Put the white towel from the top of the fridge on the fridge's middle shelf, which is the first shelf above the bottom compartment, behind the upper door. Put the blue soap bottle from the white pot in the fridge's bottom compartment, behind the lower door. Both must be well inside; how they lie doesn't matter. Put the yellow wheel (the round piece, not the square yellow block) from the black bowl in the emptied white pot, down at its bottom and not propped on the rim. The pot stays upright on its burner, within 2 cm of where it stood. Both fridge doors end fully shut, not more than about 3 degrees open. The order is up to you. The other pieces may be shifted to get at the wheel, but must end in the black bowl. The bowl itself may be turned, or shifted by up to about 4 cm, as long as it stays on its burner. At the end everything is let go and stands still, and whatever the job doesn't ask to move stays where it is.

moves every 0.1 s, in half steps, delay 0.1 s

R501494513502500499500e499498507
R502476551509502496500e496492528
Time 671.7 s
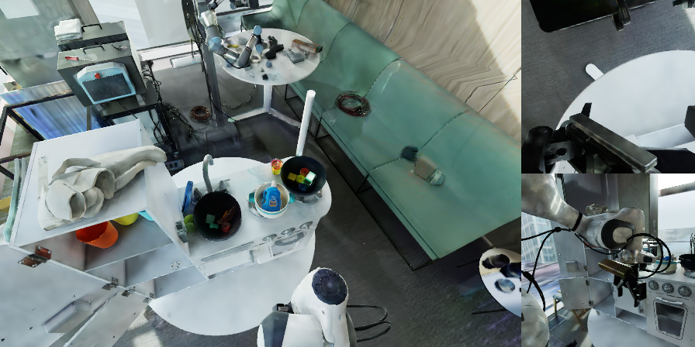C556 R526714263494599491400494497087e527612153

R504448609518506492500e492486555
R500418673528508489500e486478592
R490394727534510488500e480474629
R477382763538510487500e473476660
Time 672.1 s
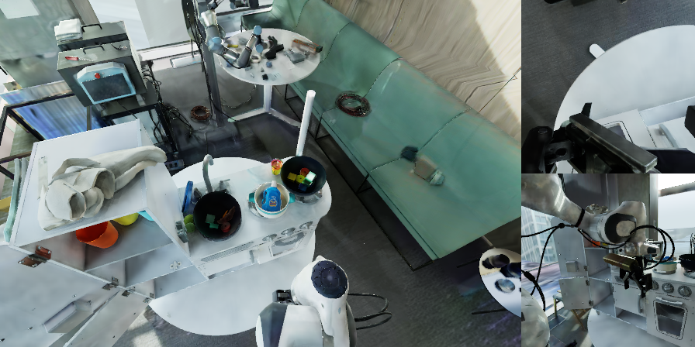C556 R526706277496600503400496498087e526611157

R479418701526508489500e478484635
R466420711527508491500e475492643
R454414723532508493500e470500647
R439400740537508495500e468508652
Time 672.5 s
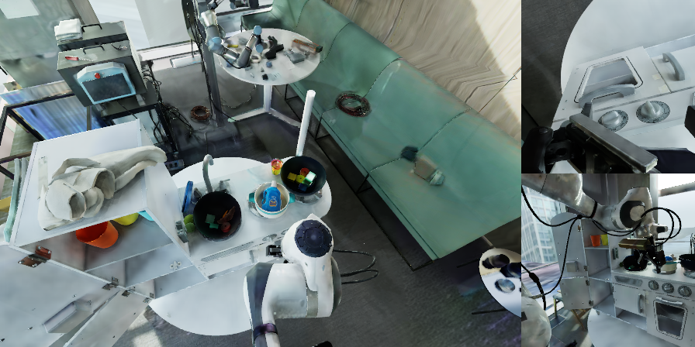C556 R522691307500598520400500501087e523609174

R430402728536506498500e466516648
R435422694530504499500e471520629
R453446643522504500500e479520600
R477468592513504499500e486514566
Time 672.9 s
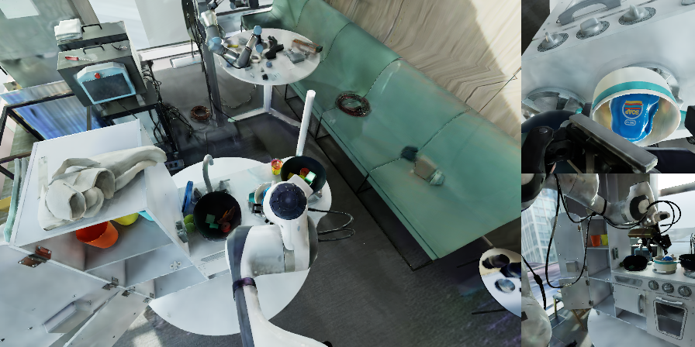C556 R511678336501593537400500503087e519610190

R496480554506504500500
R504484531
R506486519
R505488513
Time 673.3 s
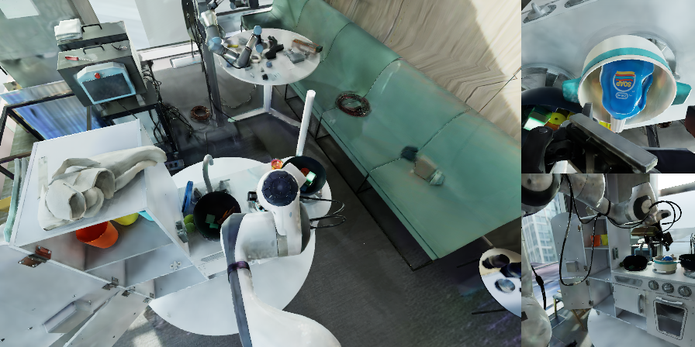C556 R509676343501592540400500503087e518611197

R505490513
R506494510
R505496507
R502500504
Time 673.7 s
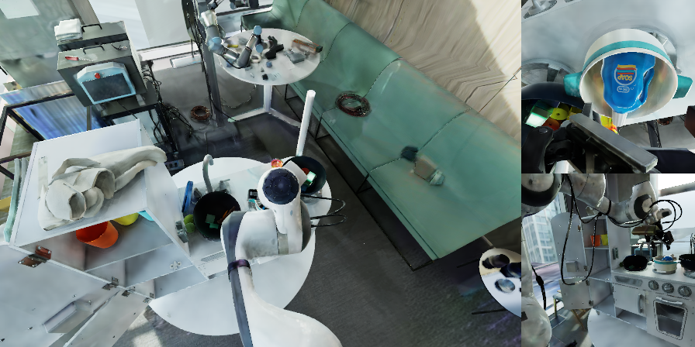C556 R509675344501591541400500504087e518611197

hold
hold
hold
hold
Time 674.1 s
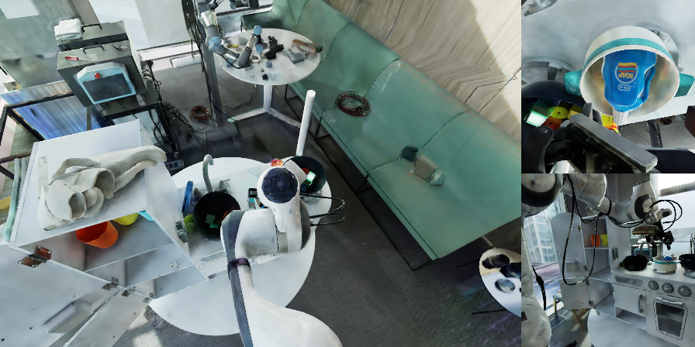C556 R509675345502591541400500505087e518612198

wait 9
R502520514
R501538534
R501558549500500500492
R501568565502502499492
R499562561503500501494
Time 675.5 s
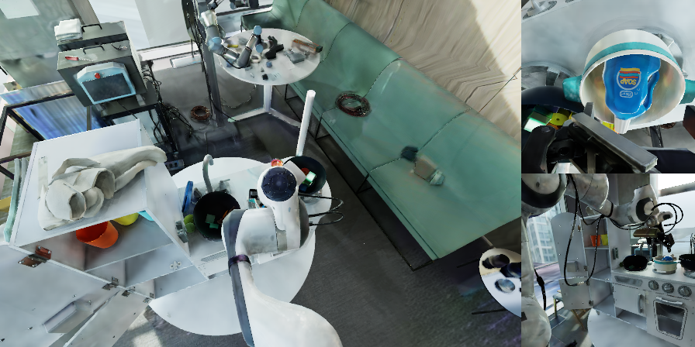C556 R509680347503592540400501505082e518612201

R500552552
R500540537
R498532527505500502500
R498530520505500502500
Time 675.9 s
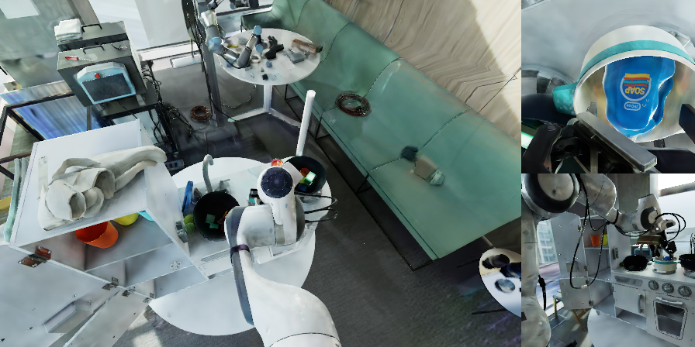C556 R510688352503592539400501505079e517615207

R496532517505500502500
R496526512505500502500
R498518510505500502500
R499510507505500502460
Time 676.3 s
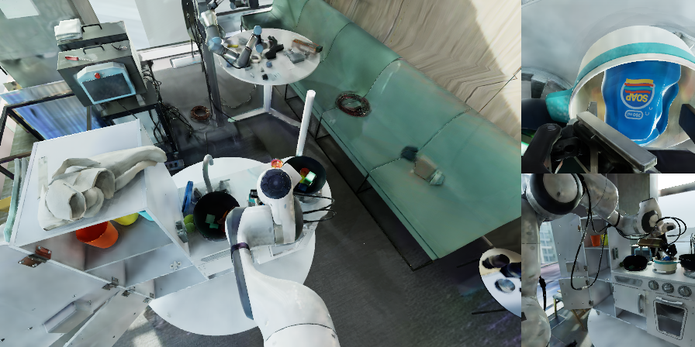C556 R510692353503592539400501505079e516616209

R498506505505500502460
R498506505505500502460
R498506505505500502460
R499506503505500502460
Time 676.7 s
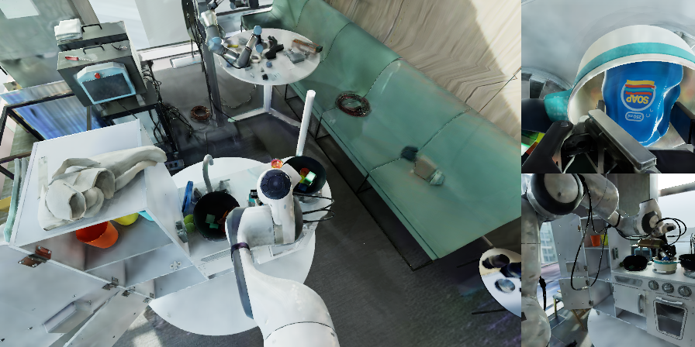C556 R510692354503592539400501505065e516616210

R500506500503500503460
R499506498
R500508494
R500508494
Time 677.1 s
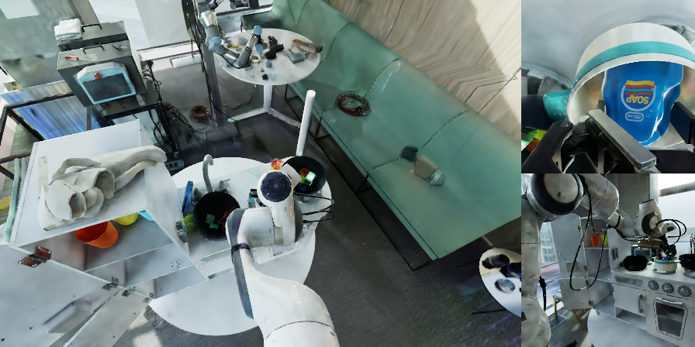C556 R510692355503591542400501505065e516616210

R500508494
R498482496
R498456501
R498414501
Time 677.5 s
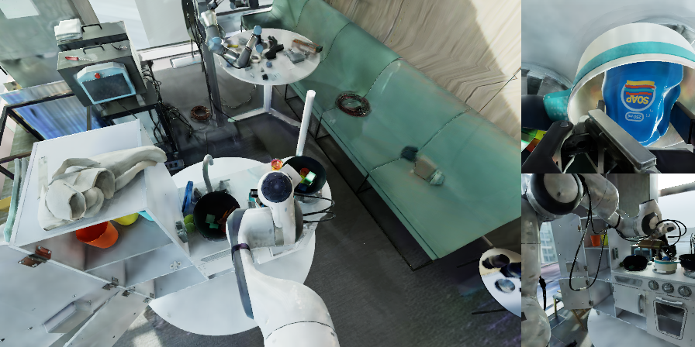C556 R510692355503591542400500505065e516616209

R498374501
R497362499
R497366497
R497408497
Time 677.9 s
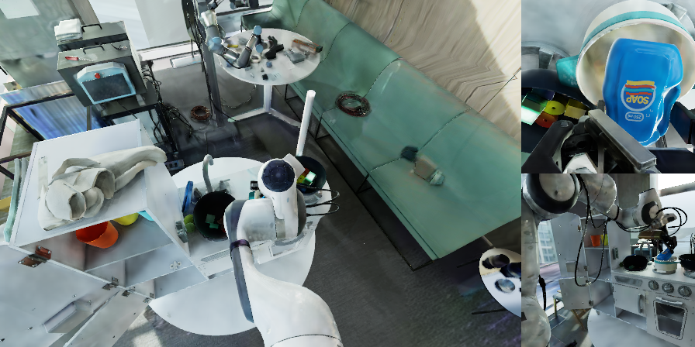C556 R510678355503590543400500506065e517615208

R495448498
R494476500
R494488500
R494488500
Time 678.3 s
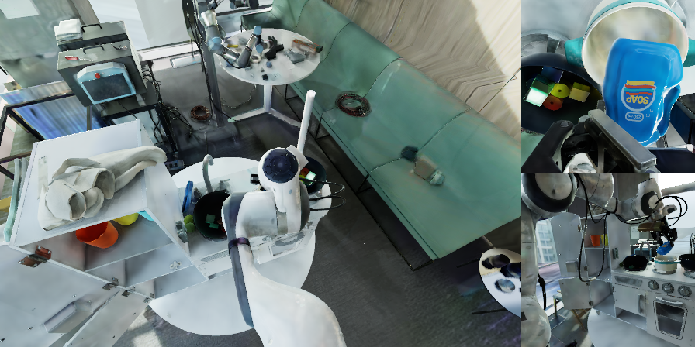C556 R510671355503590543400500507065e517614206

R494488502
R493488505
R494490507
R496494506
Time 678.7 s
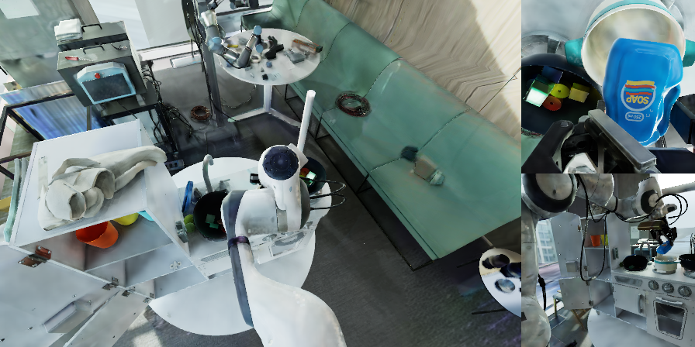C556 R510670355502591541400500506065e517614207

R500500504
hold
hold
hold
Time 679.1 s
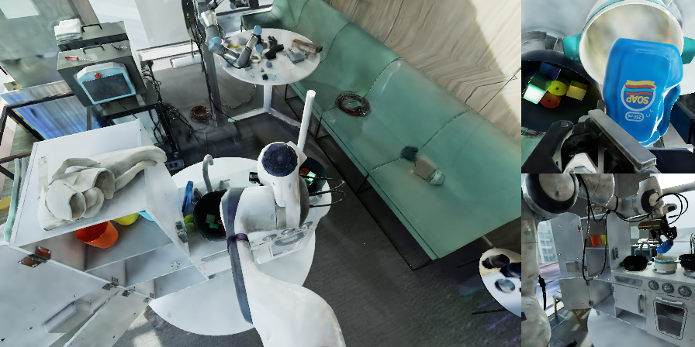C556 R509669355502591541400500505065e517615208

hold
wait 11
R486500471499496498490
R471504445497490499490
R466506434497490499490
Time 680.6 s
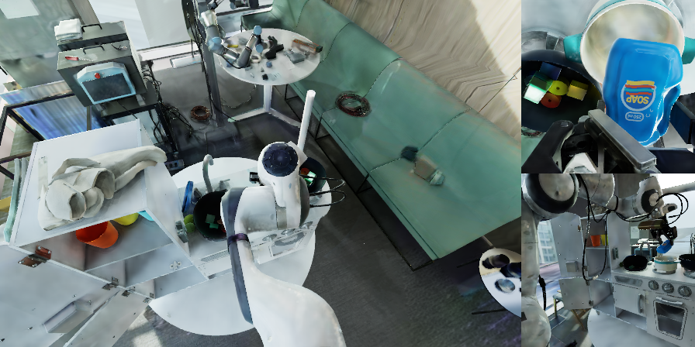C556 R509669355502591541400500504065e517615207

R459508415497486499490
R457510405497486499490
R455512397497484499490
R466512417497488499490
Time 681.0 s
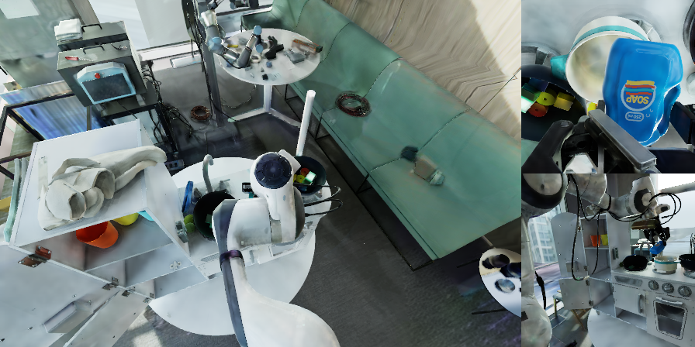C556 R503669345500592539400501498065e517612199

R466512417498486501490
R464514413498486501490
R459516407498484501490
R466514423500488500490
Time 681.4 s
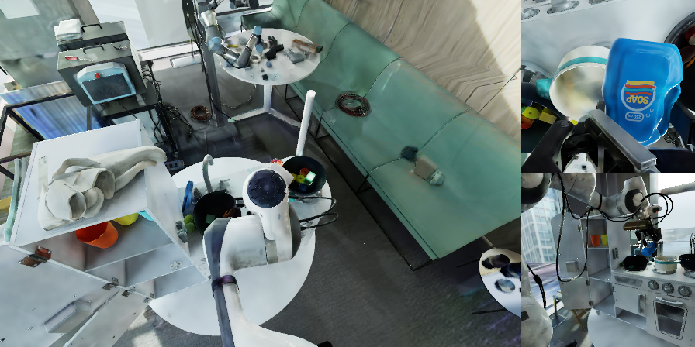C556 R498670334497593537400500491065e518610190

R465512419500488500490
R461514417499486498490
R456516410499484498490
R465514426500488500490
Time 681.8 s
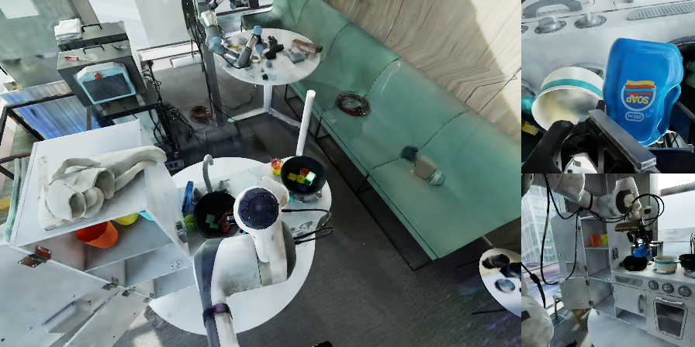C556 R492671324495593535401500484065e519609182

R464516424500488500490
R463520420500486500490
R456526414497484499490
R464522428499486498490
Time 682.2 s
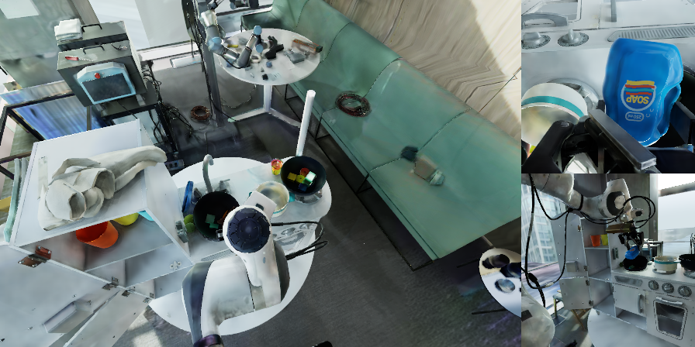C556 R486673313492594534403500477065e521609174

R460526430499486498490
R458530429499484498490
R449538424497484499490
R460530441500488500490
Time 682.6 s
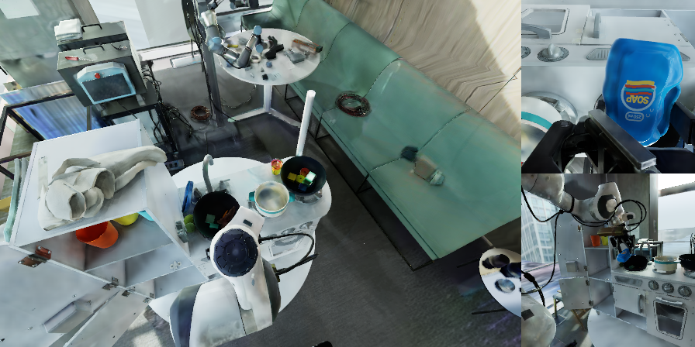C556 R479676303490594531405500470065e522609167

R459536443500486500490
R456540445502484499490
R448548442502482499490
R457540453502488499490
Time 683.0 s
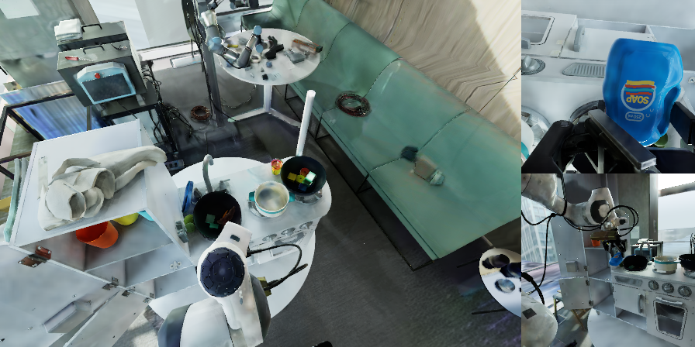C556 R472681295488595528407500462065e523609164

R454544456502488499490
R453548459502486499490
R443558456502484499490
R456548466502488499490
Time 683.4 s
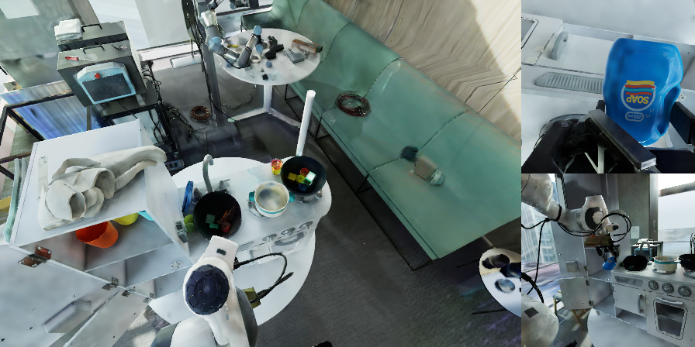C556 R465687288487596526410500456065e524610162

R454552467502486499490
R451556470500486500490
R441564468500484500490
R451554477500488500490
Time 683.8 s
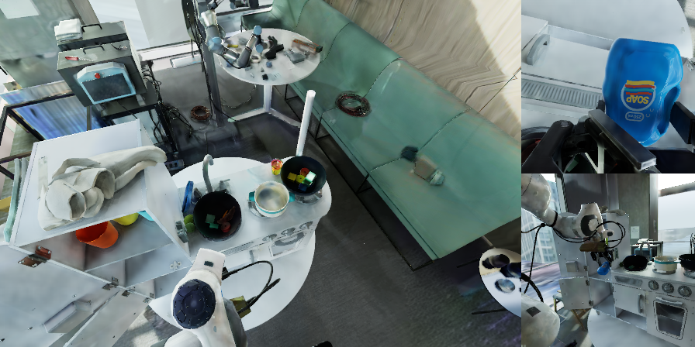C556 R458694282486596524414500449065e524610162

R448558478502486499490
R445562477500486500490
R439568473499484498490
R450558479500488500490
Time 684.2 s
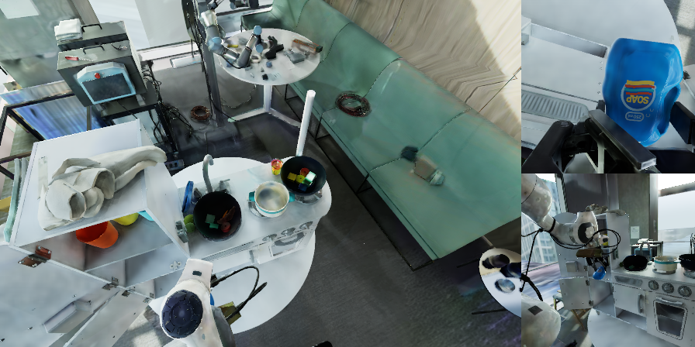C556 R450702277485596522418500443065e523609165

R449560480500488500490
R447564481500486500490
R439574478500484500490
R449562482500488500490
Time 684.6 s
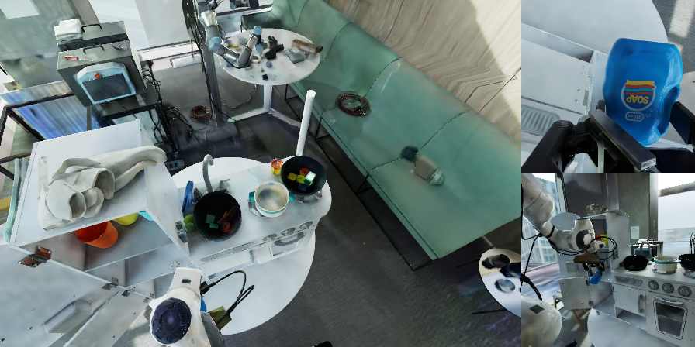C556 R443710273484597520422500437065e520609169

R451568486500490500490
R451574492500490500490
R449584491501490502490
R456572494503492501490
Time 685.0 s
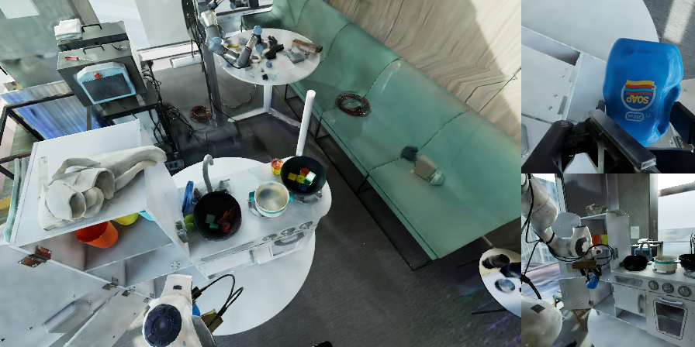C556 R436719270483597519426500433065e516609175

R461578499503494501490
R460582503
R459592506503496501490
R468578507
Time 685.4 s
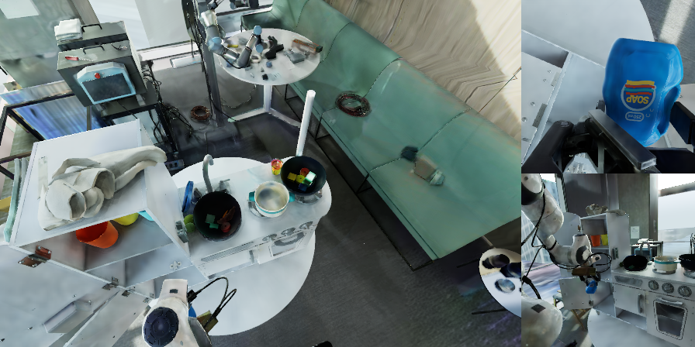C556 R431730270482597518428499431065e511609183

R468582511
R466584518505502502490
R462590522506504504490
R465574521504504505490
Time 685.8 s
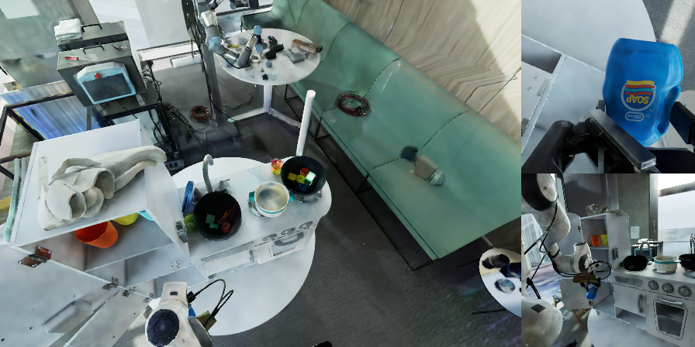C556 R428741270482597519429500430065e505611192

R462578529505508507490
R459580537506512508490
R453588539506516510490
R458574528504514509490
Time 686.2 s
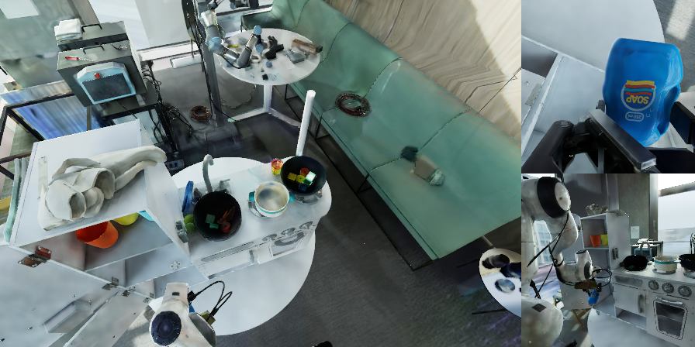C556 R425751274480595522426500432065e499615202

R453576533505518511490
R448574541508524514490
R449572543511526515490
R444578547511530517490
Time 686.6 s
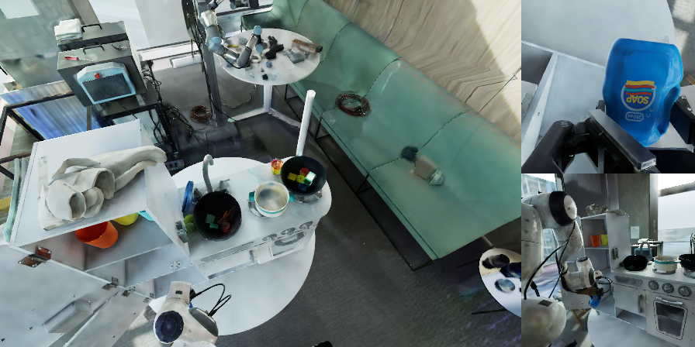C556 R421761279478594527420498440065e489622209

R441582550515534520490
R451566544511528517490
R450570547513530516490
R449570554512534519490
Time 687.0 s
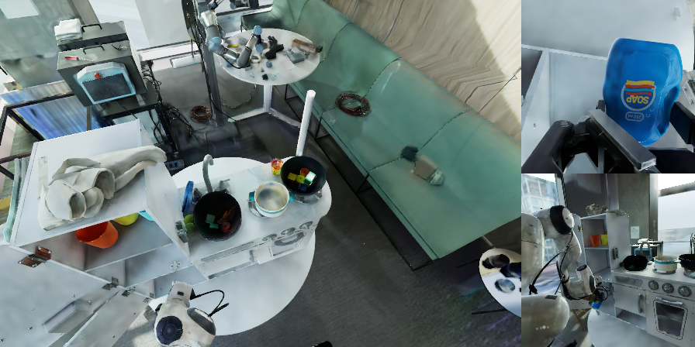C556 R416771285476590536412495453065e474631210

R455558547511530517490
R452562550514528518490
R450566557516530517490
R455562558516528517490
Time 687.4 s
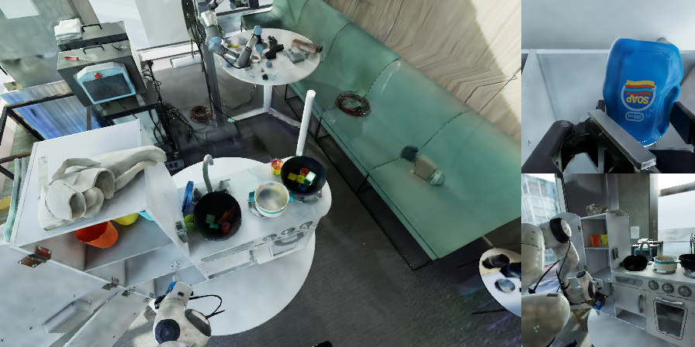C556 R411778292476586544406490467065e463642209

R453558569518520512490
R453550580519514509490
R456544587521510509490
R460536586520506507490
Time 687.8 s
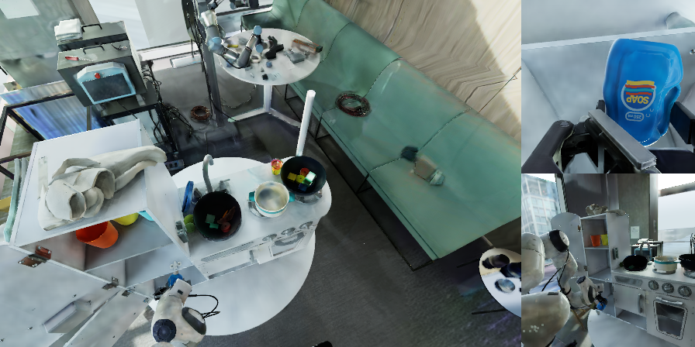C556 R407784301477582553403488477065e453654208

R464532575519502505490
R468528563517500504490
R469524550514498503490
R472520537510498504490
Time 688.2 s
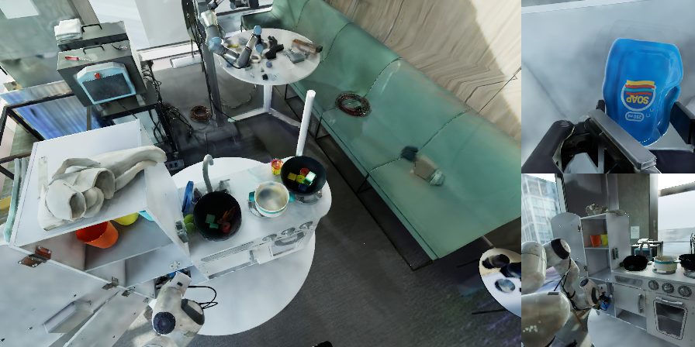C556 R405788312478577560403490478065e449664209

R475520528508500503490
R479520522506500504490
R480522519
R483524516
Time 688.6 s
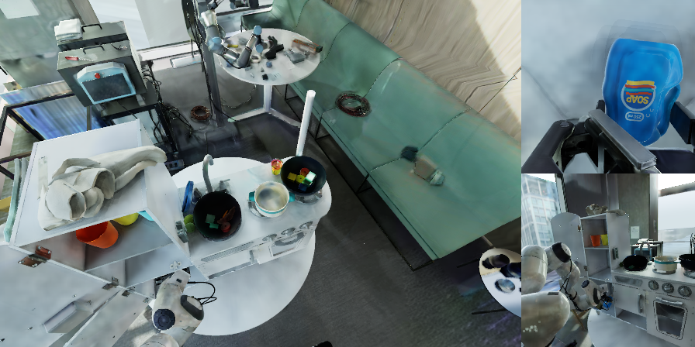C556 R403789317478575562403491477065e448669210

R485524515
R486526514
R488522514500502504514
R490522508499502503513
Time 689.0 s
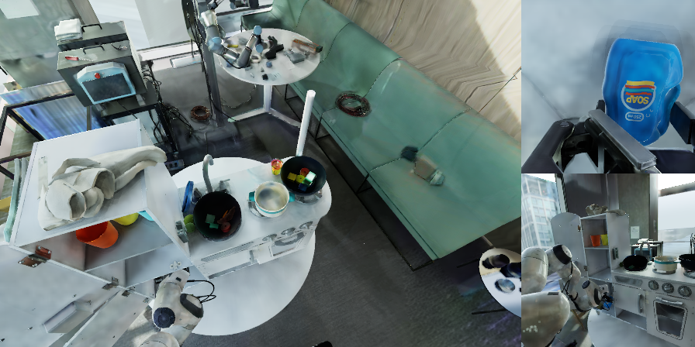C556 R401790319477574563403491476065e448672211

R493522503499502503513
R494520500499502503505
R493518499
R493516499
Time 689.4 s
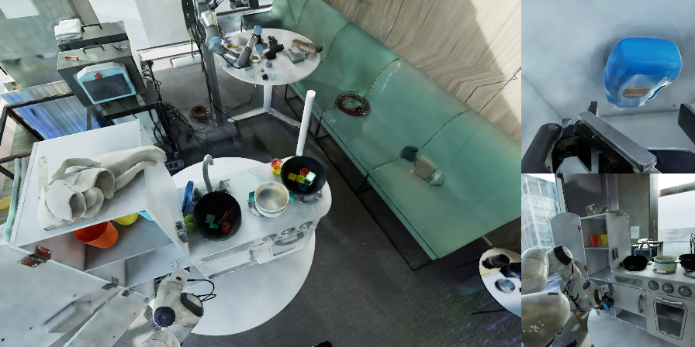C556 R401791319477574563403491476077e448673211

R495514498
R496510500
R497504499
hold
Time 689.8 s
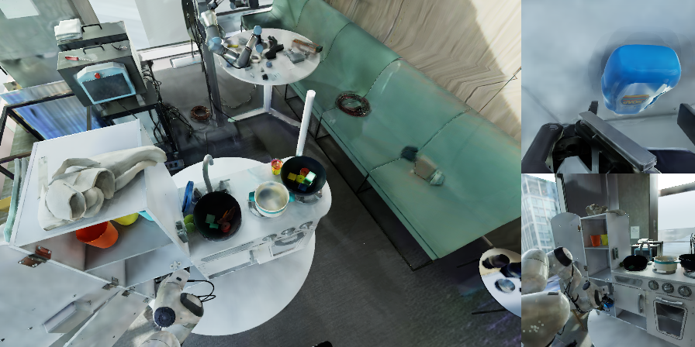C556 R400793319477574563403490477077e447675211

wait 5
R509490470494500500500
R516482444489500500500
R519478431486500502500
R524466412483498501500
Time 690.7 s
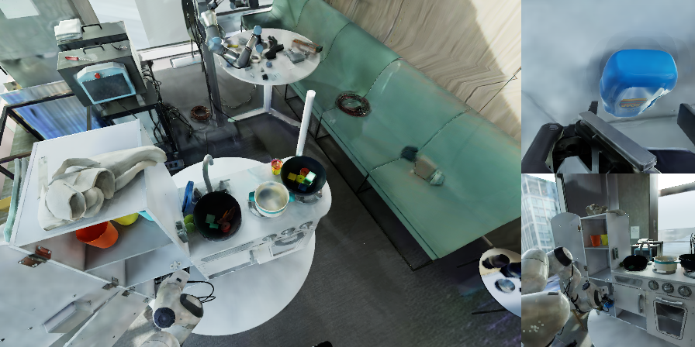C556 R400793317477575562403489478077e447674211

R530458399481494501500
R534452389480492499500
R532458405484492498500
R543440400482482492500
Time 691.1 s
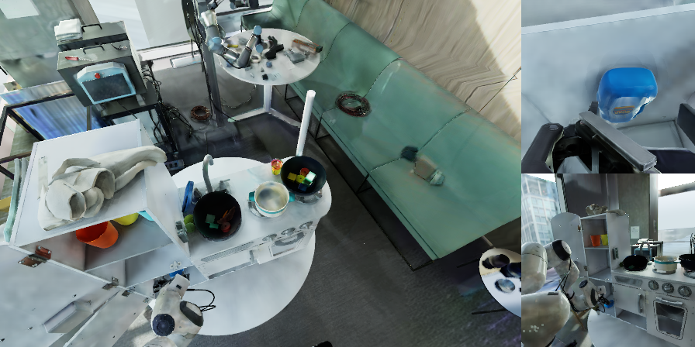C556 R402790307476579557403486479077e450663210

R553426392479470487500
R561412392479460481500
R569402396477454477500
R571398399478450472500
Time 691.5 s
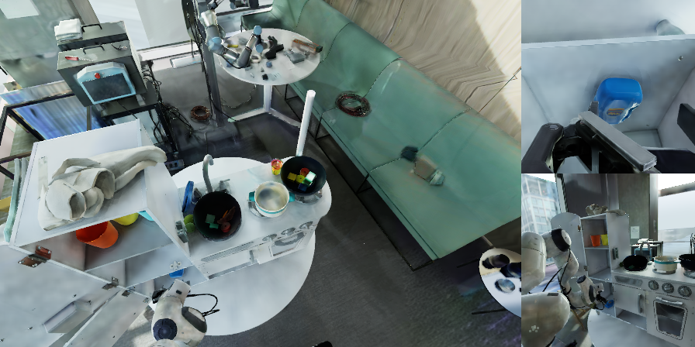C556 R407782296474584548406489468077e458649210

R571398399478448472500
R571396399480448473500
R571396399480448473500
R578382405483452475500
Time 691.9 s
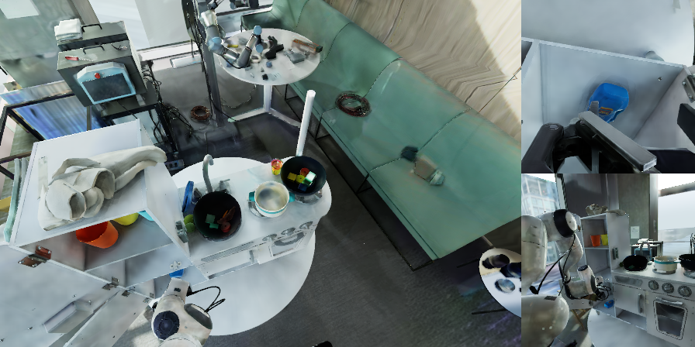C556 R413770286475591533415495448077e477631212

R584368409486456478500
R571400432492468482500
R574396439496478484500
R575392441495486489500
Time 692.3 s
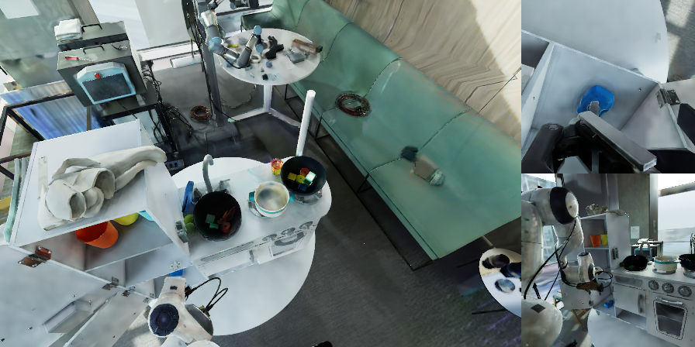C556 R420752278478595522425498434077e498618206

R581378449496494491500
R590362461499498492500
R602360475501506493500
R611362486502510495500
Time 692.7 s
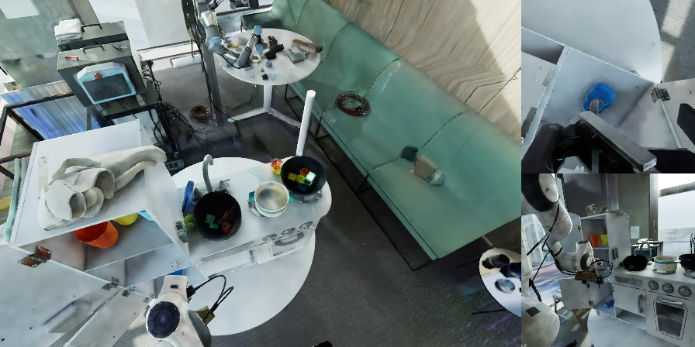C556 R428735275480596519426498433077e507611190

R619372500500516496500
R622382512501520497500
R621388519501522497500
R615394522499522498500
